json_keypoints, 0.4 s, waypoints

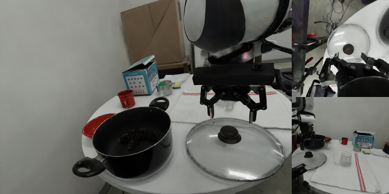R 366 104 95, 0 0 -100, 94 33 0, 88. Camera 188 457 362, 79 -48 -39, -58 -78 -22
{"arm": {"points": [366.4, 103.8, 214.6, 315.3, 85.7, 94.6, 417.5, 121.8, 94.6]}}

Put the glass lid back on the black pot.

{"arm": {"points": [371.8, 103.4, 184.6, 320.6, 85.4, 64.7, 422.6, 121.9, 64.6]}}
